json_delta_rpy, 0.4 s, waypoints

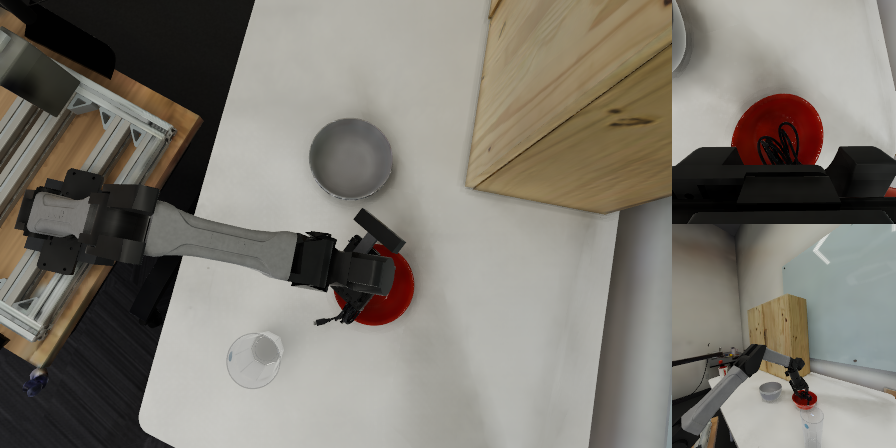R 568 -6 78, 43 6 -90, 80 -48 36, 41. Camera 527 -3 916, -4 14 -99, 97 23 0

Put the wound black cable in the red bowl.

{"arm": {"position": {"x": 20.9, "y": 3.0, "z": -40.9}, "rotation": {"roll": 0.9, "pitch": -3.9, "yaw": 1.6}, "grip": 0.46}}
